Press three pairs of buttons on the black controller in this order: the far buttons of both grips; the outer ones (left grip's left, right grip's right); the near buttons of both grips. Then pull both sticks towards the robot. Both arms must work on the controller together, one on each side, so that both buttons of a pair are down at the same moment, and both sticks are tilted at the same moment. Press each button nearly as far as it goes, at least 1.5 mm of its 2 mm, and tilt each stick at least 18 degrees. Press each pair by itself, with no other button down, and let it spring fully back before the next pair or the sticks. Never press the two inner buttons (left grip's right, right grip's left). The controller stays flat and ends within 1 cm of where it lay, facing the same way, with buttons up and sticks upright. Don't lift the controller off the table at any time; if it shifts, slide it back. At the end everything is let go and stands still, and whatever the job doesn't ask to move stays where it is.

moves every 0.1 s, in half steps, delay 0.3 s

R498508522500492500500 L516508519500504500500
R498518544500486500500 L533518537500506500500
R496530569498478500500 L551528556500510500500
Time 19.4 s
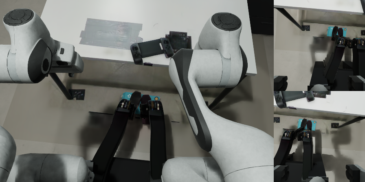C567 R560672338502600502600498500079e561615217 L437673337501600499600499499079e435615217

R498540587496472500500 L565540570498514500500
R499546599494468501500 L571546580494514499500
R501538582494474501500 L556538567494510499500
R503538582494474499500 L556538569494510497500
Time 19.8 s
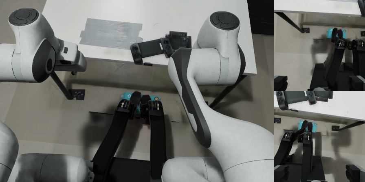C567 R559674343502600504600498507079e561613222 L441675341500600502600501495079e435613221

R503538582494474499500 L559538571494508497500
R502538588496470498500 L565540576496510496500
R504532572496476498500 L554534561496508496500
R505536574496476498500 L556538565496510498500
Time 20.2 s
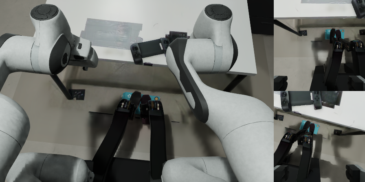C567 R559679353501600503598498517079e562608233 L448680349499600501599501490079e435609230

R503540578496474496500 L558542567496510498500
R504544586496470496500 L565544572496512498500
R504538572496474496500 L554538559496508496500
R505544576496474498500 L556542563496510496500
